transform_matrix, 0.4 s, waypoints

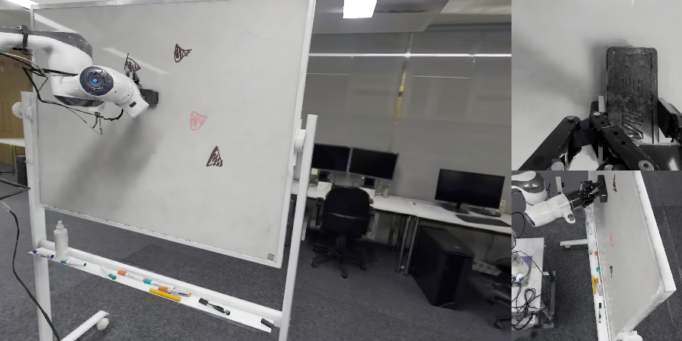R 581 15 755, 89 46 -2, 2 0 100, 50. Camera -188 -732 699, 93 32 -19, 34 -94 10
matrix: -0.464 0.019 0.886 0.581 0.886 -0.003 0.464 0.015 0.011 1.000 -0.016 0.755; gripper: 0.050

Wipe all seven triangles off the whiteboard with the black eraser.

matrix: -0.464 0.025 0.886 0.585 0.886 -0.001 0.464 0.033 0.012 1.000 -0.022 0.806; gripper: 0.010
